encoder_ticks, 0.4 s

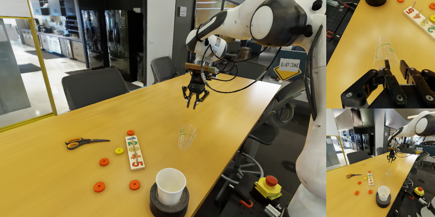R joints -24 26 -11 -92 25 86 30, 506 -199 167, -21 58 -78, 94 34 0, 28. Camera 112 459 516, 59 -68 -44, -74 -67 5
1779,2339,1927,997,2336,3028,2387,28

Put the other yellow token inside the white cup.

1795,2282,1921,915,2325,3088,2402,28
